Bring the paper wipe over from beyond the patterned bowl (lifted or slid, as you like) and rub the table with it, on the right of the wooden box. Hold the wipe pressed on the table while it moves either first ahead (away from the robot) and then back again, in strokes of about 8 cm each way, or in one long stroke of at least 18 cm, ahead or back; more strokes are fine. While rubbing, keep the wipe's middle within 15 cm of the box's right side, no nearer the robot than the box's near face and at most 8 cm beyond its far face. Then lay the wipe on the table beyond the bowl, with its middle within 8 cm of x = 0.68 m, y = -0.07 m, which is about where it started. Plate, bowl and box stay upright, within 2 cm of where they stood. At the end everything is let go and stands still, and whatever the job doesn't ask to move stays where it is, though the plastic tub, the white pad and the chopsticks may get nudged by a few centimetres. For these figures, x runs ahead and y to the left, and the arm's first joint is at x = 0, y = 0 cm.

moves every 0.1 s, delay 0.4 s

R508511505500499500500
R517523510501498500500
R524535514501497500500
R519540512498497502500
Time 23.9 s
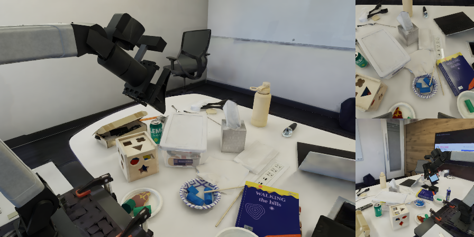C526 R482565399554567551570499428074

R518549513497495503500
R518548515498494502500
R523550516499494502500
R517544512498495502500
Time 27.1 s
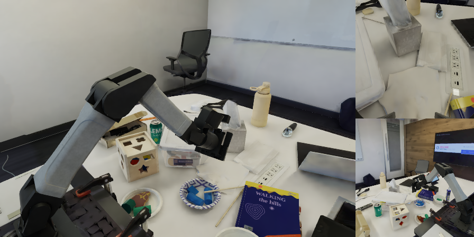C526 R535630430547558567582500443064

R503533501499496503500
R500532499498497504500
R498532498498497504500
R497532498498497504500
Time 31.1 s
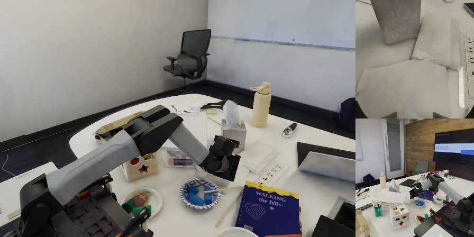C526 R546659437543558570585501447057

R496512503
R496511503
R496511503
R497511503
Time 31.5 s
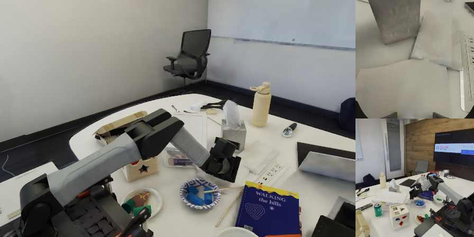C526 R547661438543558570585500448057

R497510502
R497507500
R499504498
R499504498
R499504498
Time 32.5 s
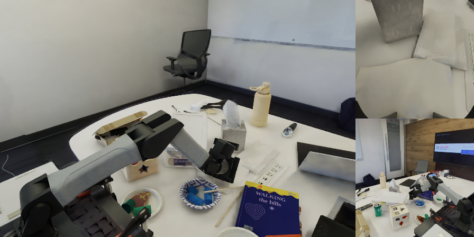C526 R546663439542558570585501448057

R499503499
R499503499
R499503498
R498503498
R498503499
R498503498499499501460
R498503498499499501460
R498503498499499501460
R498503498499499501477
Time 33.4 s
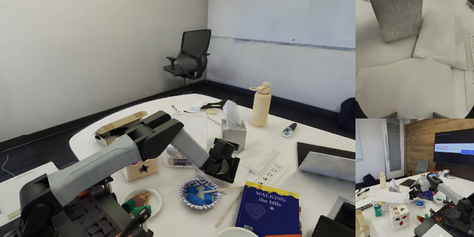C526 R546663439542558570585501447057

R499503497499500501486
R499503497499500501486
R498503497499500501486
R499503497
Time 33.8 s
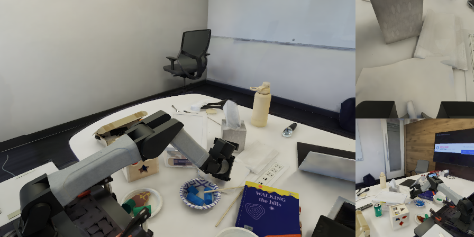C526 R546663440542558570585501448015

R498503498
R498503498
R498503499
R498503499
R498503499
R498503498
R498503498
R498503499
R498503499
R498502499
R498502499
R498502499
R498498501506500505490
R499493503512500509490
R499484506515499511490
R500475508517499512490
R502462509514499508490
R504449512511499504488
R506431513507500499493
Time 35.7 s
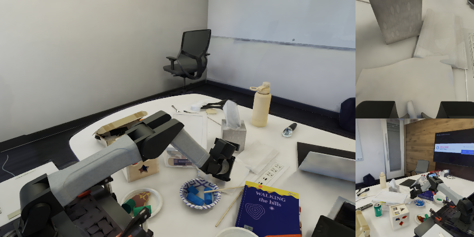C526 R546662439540557572585507447014

R508431513506500497493
R512414514506502493493
R520416517508502489493
R524419519509502486493
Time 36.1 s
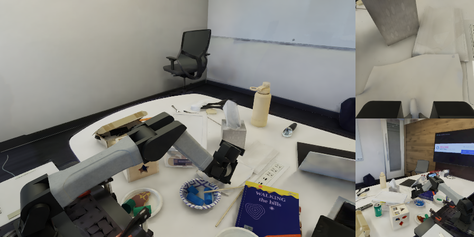C526 R544662437535557574583518447008

R527425522511501485493
R525432522511501485493
R522416520508502484493
R522415520508502484493
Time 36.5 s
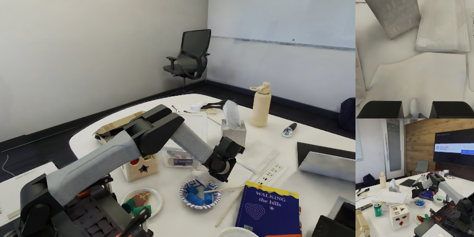C526 R541658435531564571580522445007

R524418521509502484493
R526427522510501484493
R521422516507503485493
R519430513506503487493
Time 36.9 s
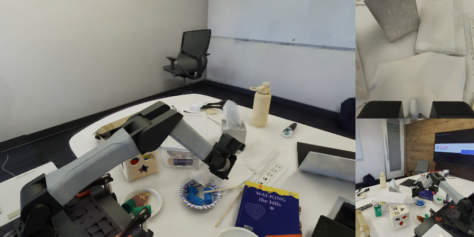C526 R540655434532565569580521444007

R519431514507502487493
R508420512506505484493
R507428511506505485493
R496419509504508484494
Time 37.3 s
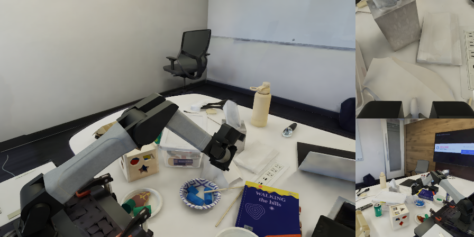C526 R541647436535564569580518443007

R508422516507506483494
R513430514508505484494
R509438512509507484494
R494447504508509485494
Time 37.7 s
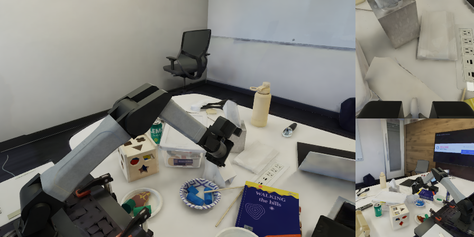C526 R536641434538567563578514439007

R482449502507511485494
R481445509509511484494
R487440514512511481494
R492439514513512480494
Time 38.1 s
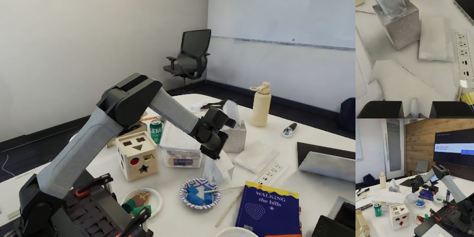C526 R531637430543570557575509434007

R494445513514512480494
R493452515514512481494
R495457517515510482494
R496463520515508483494
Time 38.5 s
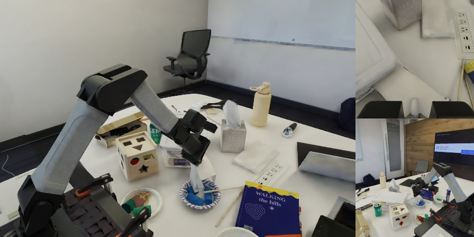C526 R515638426545574550571504430007

R499465523516507484494
R502466524517506485494
R510462526518505485494
R513461529518504485494
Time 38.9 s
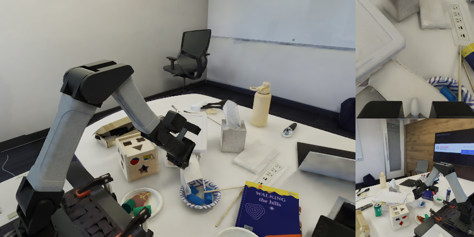C526 R503640423552574543566497424007

R514462530518503486494
R512466529517502487494
R510469527516502489494
R510471525516502489494
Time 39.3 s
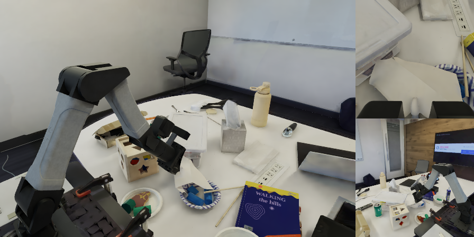C526 R497643422556572541563495422007

R510473525515502490494
R509475524515501490494
R509476524514501491494
R509478523514501491494
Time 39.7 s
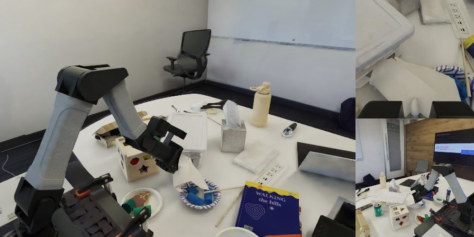C526 R496643423558570542562495422007

R510478522513501492494
R511477521513501492494
R512476521513501492494
R513476521513501492494
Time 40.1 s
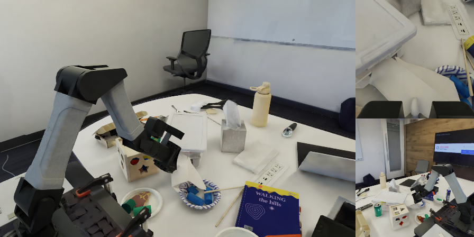C526 R494643424559568543562495422007

R513476521513501492494
R512476521513501492494
R512477520512501493494
R510480517510500494494
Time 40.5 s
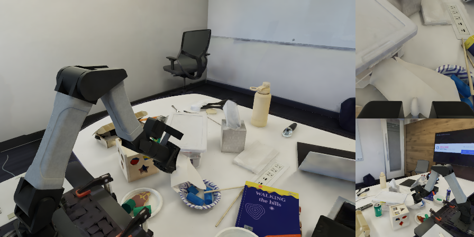C526 R494643424559568543562496422007

R509482514508500494494
R508485511507500495494
R506488508505500497494
R503491505503500498494
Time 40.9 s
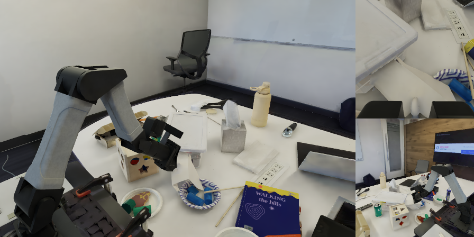C526 R495642426561565545561498421007

R501495502
R501496501
R501496501
R500497500
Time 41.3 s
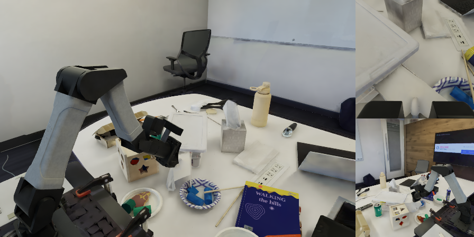C526 R497639429564560549561500421007

R500497500
R500497500
R500497500
R500497500
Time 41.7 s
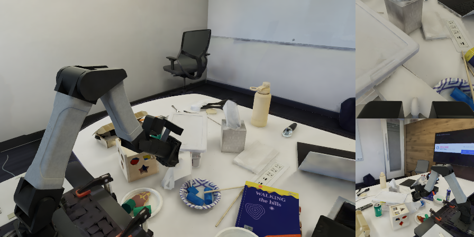C526 R497639429564559549561500421007

R500498500
hold
hold
hold
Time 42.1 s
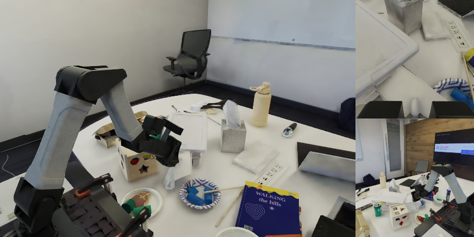C526 R497638429564559549561500421007

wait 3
R487502503499502500494
R475503506499504500494
R470509508499505501494
R473514507500506501494
R487523502500506500494
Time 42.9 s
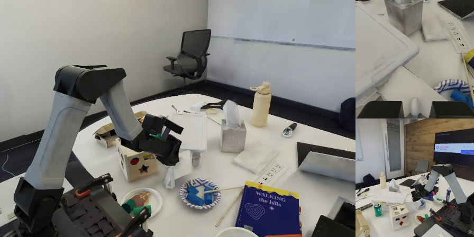C526 R497638429565558549560500420007

R496533496500506500494
R495539494501505501494
R490541495502503501494
R486535498505502500494
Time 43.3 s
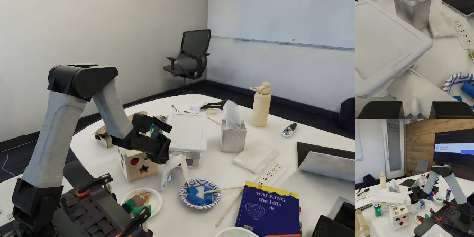C526 R487638434565558549560500420007

R482533502506501501494
R481542497505499503494
R482550492504499505494
R485550485499499506494
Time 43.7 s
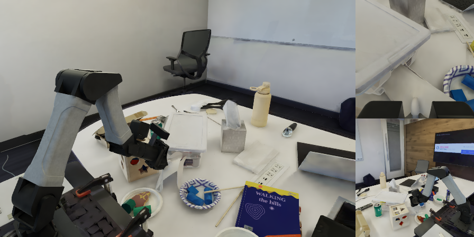C526 R487644434569554548556502417007

R486555480496499507494
R486556477494498508494
R487556478494498507494
R486552477491498507494
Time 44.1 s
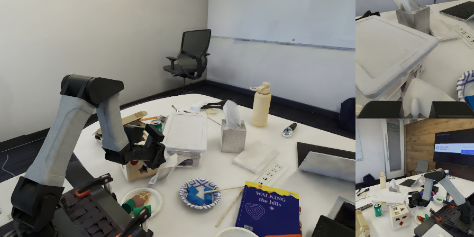C526 R485644440572542556556513418007

R484553477490497508494
R500500500500500500494
R500500500
R499502499
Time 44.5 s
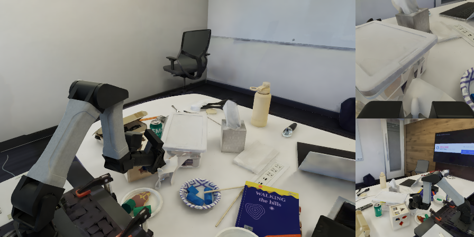C526 R485646440573537558555518419007

R499503499
R499503499
R499503499
R499503499
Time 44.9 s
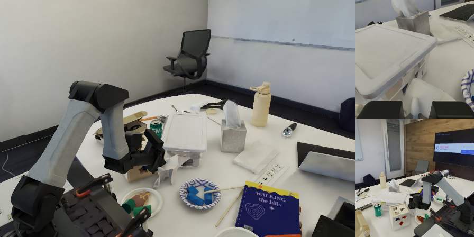C526 R485646440573537558555519419007

R499503499
R499503499
R499503499
R499503499
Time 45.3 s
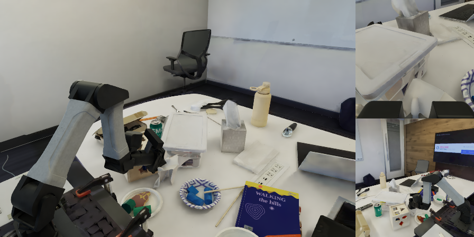C526 R485646440573537558555519419007

R499503499
R499503499
R499503499
R499503499
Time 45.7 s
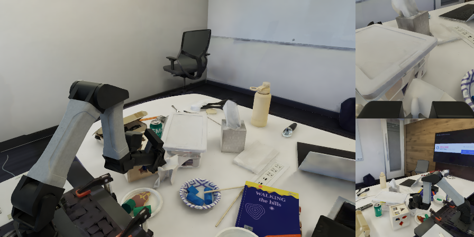C526 R485646440573537558555519419007

R499503499
R499503499
R499503499
R499503499
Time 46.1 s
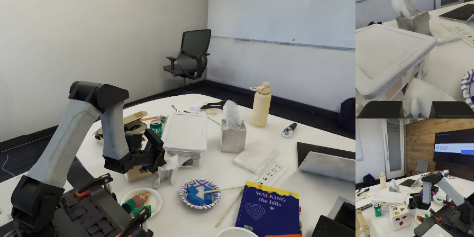C526 R485646440573537558555519419007

R499503499
R499502499
R499502499
R499502499
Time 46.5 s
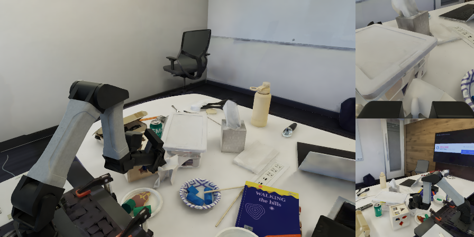C526 R485646440573537558555519419007

R500502499
R499502499
R499502499
R500502499
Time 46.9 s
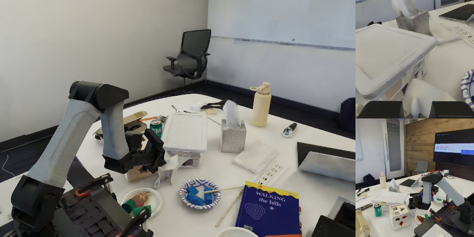C526 R485646440573537558555519419007

R500502499
R500502499
hold
R500502499
R500502499
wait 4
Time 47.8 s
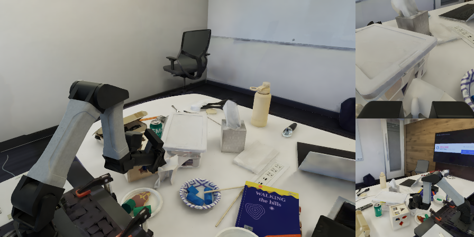C526 R485646440573537558555519418007

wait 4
R499493489501500502494
R498486478502500505494
R496478469504501508494
R495471463507501509494
R500500500500500500494
R500500500500500500494
R502493503503500498494
R503492504504500498494
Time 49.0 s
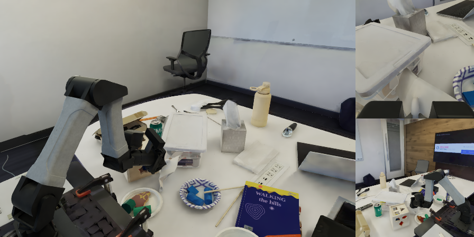C526 R486645434572543555553518417007

R503490505505500497494
R504489506505500497494
R504489506505500497494
R504489506505500497494
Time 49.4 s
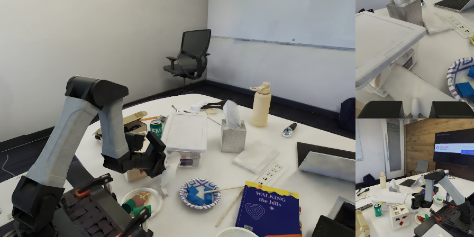C526 R485648432570547553553516416007

R504489506505500497494
R504489506505500497494
R504490505505500497494
R503492504504500498494
R502494502
R500498500
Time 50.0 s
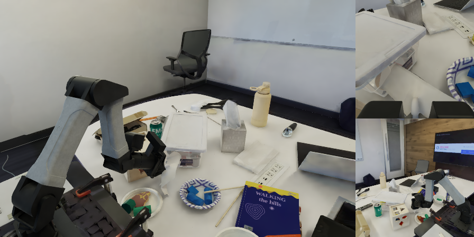C526 R485648432571546553553516417007

hold
hold
R499501498
R499501498
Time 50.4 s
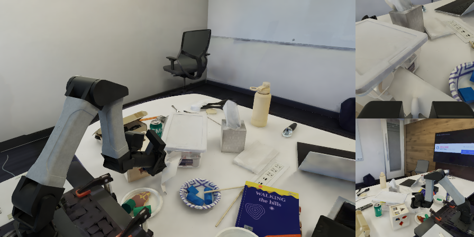C526 R486645434572543555553518417007

R499501498
R499501498
R499501498
hold
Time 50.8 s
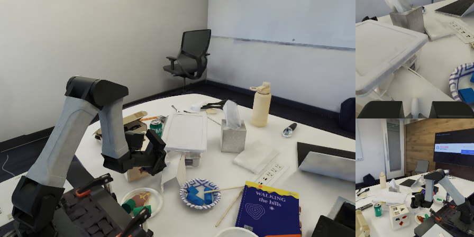C526 R486645434572542556553518417007

hold
hold
R500494500
R500489500
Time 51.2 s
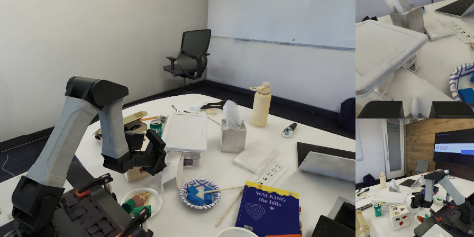C526 R486645434572542556553518417007

R501484500
R502481502
R502476499502501502494
R500474493503501503494
R499473487505501507494
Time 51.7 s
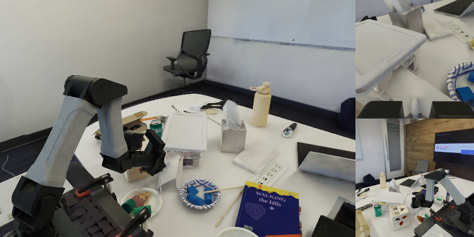C526 R485644432572543555553518417007

R500473485508501511494
R502473490511502517494
R502473497514502520494
R501474502515502523494
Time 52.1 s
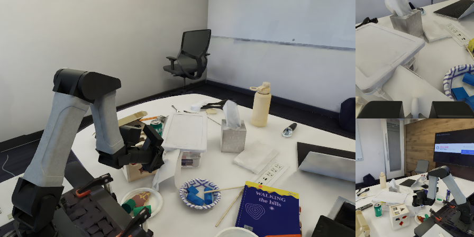C526 R483637428571544555553519417007

R498478502515501525494
R497482501514501527494
R497482502514501528494
R498482504515501527494
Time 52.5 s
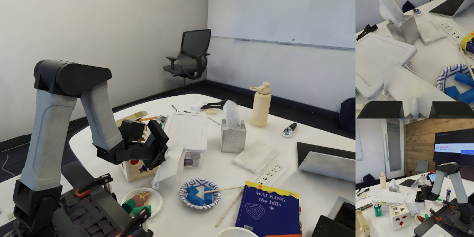C526 R486627424567546558547535419007

R501478508516501526494
R505475511518501525494
R507472513519501525494
R508471512519501524494
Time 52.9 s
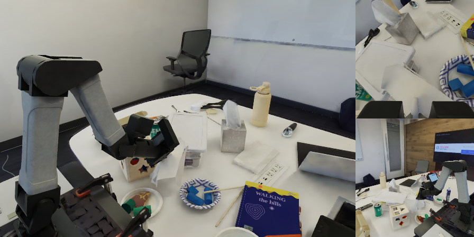C526 R485624420557554562534554423007

R508471512519501524494
R508472512518501524494
R509473512518502524494
R509475511518502524494
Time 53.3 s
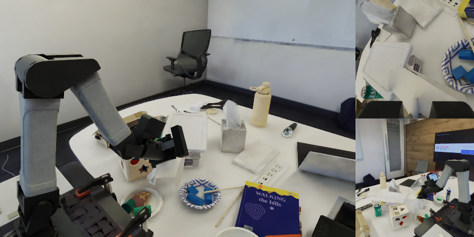C526 R486622419547556568519568430007

R509479509517502525494
R510483508517502526494
R510486507516502527494
R510487507516501527494
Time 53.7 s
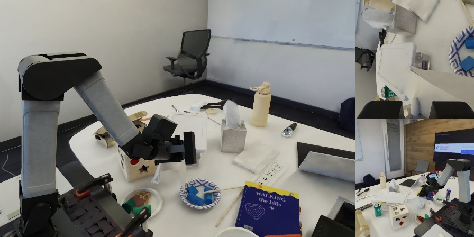C526 R488615420537553576500582443007

R511485507516501527494
R513484507517502526494
R515483506517502525494
R513485507513501518494
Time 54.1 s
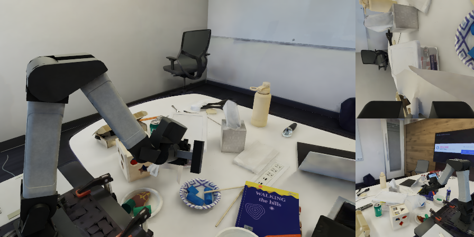C526 R489612420528549583479587456007

R513485508510501510494
R513486509507500504494
R513488509505500501494
R514490508504500500494
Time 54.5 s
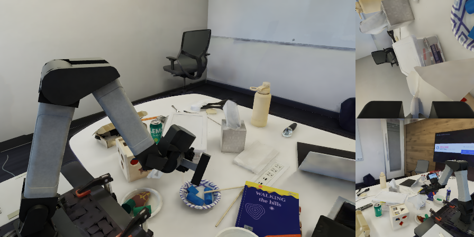C526 R490610419520544587459585466007

R514491508504501500494
R512493506
R507497503
R503500501
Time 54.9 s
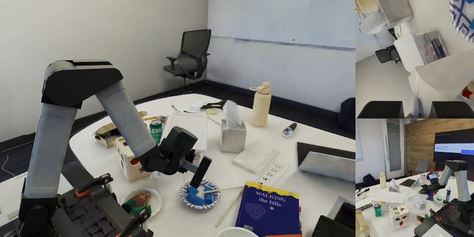C526 R490608420517541589454583470007

hold
hold
hold
hold
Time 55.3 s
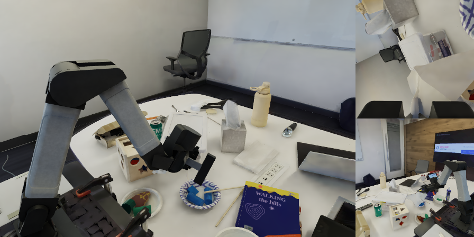C526 R493607421518539590453584473007

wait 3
R497499506495498493494
R493498512490497487494
R491497517485497482494
R487494519482497480494
R489490518481497477494
R493490515481498476494
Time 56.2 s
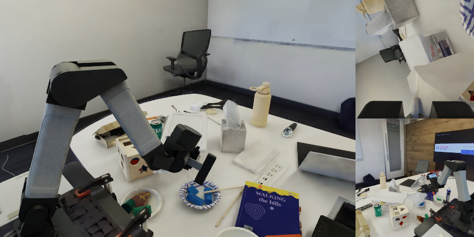C526 R493607422518539590455585472007

R494494512480499476494
R492497511479499477494
R491497510478499477494
R492495509478499476494
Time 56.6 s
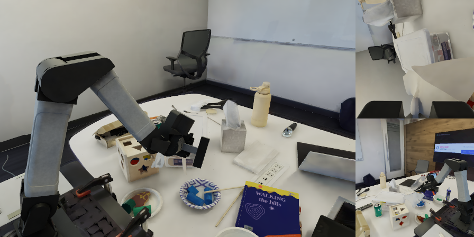C526 R489605429520547586472587459007

R493493508478499476494
R494492507479499475494
R494492506479499475494
R494491505478499475494
